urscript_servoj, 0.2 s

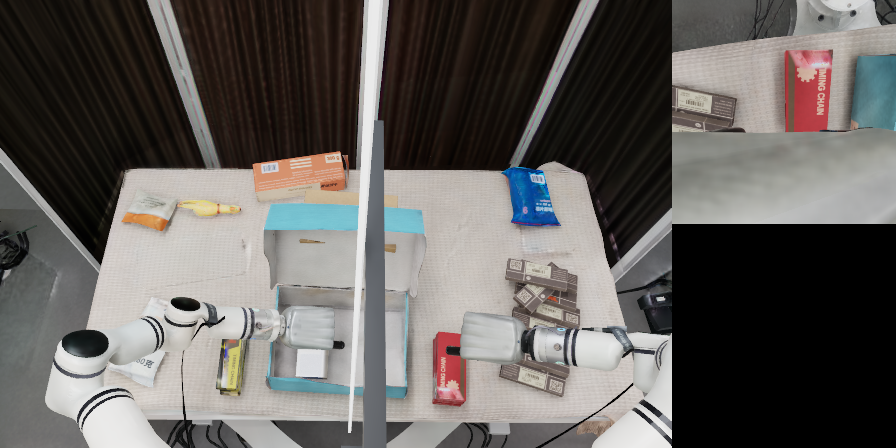R joints 52 -47 -16 -92 -133 64 -4, 290 -223 160, -8 1 -100, 9 100 1, 66, tips -21 81 131, -34 135 145, -31 76 88, -43 78 70, -59 76 60. L joints -44 -88 -27 -69 -3 -39 154, 335 86 48, 0 -1 -100, 0 -100 1, 87, tips 2 72 139, 15 145 149, 19 75 87, 34 77 76, 49 78 63. Camera -33 17 1200, 49 2 -87, 3 -100 -1
servoj([0.9145, -0.8223, -0.2751, -1.6097, -2.3204, 1.1094, -0.0694]) # right
rq_move(96) # right
set_thumb([-0.021, 0.081, 0.131]) # right
set_index([-0.034, 0.135, 0.145]) # right
set_middle([-0.031, 0.076, 0.088]) # right
set_ring([-0.043, 0.078, 0.070]) # right
set_little([-0.059, 0.076, 0.060]) # right
servoj([-0.7754, -1.5290, -0.4691, -1.2001, -0.0494, -0.6764, 2.6965]) # left
rq_move(41) # left
set_thumb([0.002, 0.072, 0.139]) # left
set_index([0.015, 0.145, 0.149]) # left
set_middle([0.019, 0.075, 0.087]) # left
set_ring([0.034, 0.077, 0.076]) # left
set_little([0.049, 0.078, 0.063]) # left

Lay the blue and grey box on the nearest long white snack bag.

rq_move(82) # right
set_thumb([-0.021, 0.081, 0.130]) # right
set_index([-0.034, 0.134, 0.145]) # right
servoj([-0.7696, -1.5933, -0.4622, -1.1155, -0.0401, -0.7072, 2.7256]) # left
rq_move(35) # left
set_index([0.015, 0.144, 0.149]) # left
